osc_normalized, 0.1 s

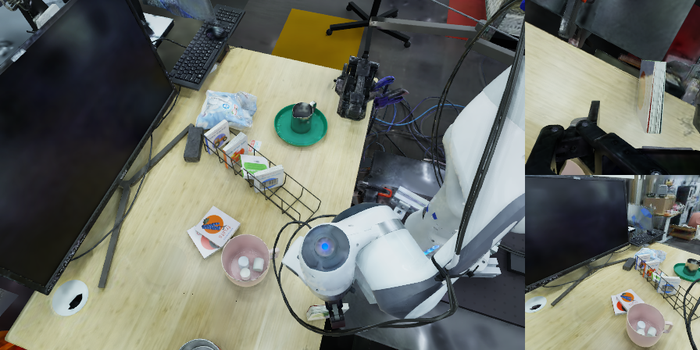R 229 269 147, -18 -9 -98, -43 91 0, 88. Camera 319 494 972, 17 -49 -85, -95 -32 0

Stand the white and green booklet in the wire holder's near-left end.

[-0.007, 0.012, -0.007, 0.006, 0.000, -0.010, -1.00]
